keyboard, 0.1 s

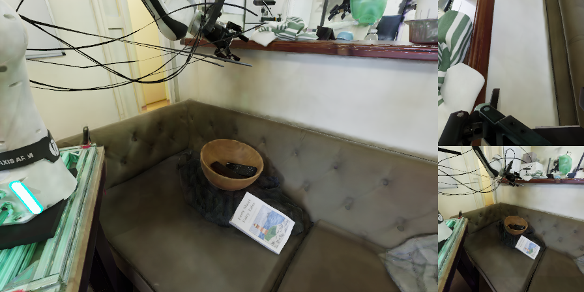R 101 85 943, 89 46 -1, -39 75 -54, 88. Camera 391, 0 49 87, 100 1 0

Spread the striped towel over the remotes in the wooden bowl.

> d1 r6 w5 i3 q2 l2
